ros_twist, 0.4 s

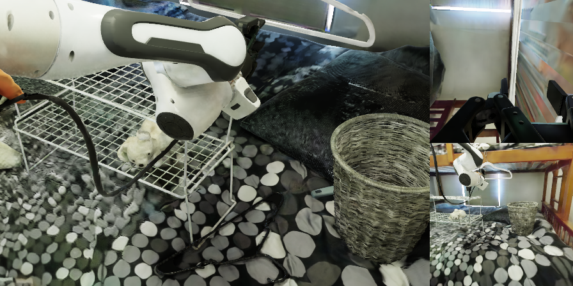R 676 368 507, 73 68 6, -4 -4 100, 50. Camera 263 -499 968, 27 74 -62, 94 -34 0

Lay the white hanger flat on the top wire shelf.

twist: {linear: {x: 0.047, y: 0.039, z: -0.001}, angular: {x: 0.01, y: 0.00, z: -0.01}}
gripper: {position: 0.050}
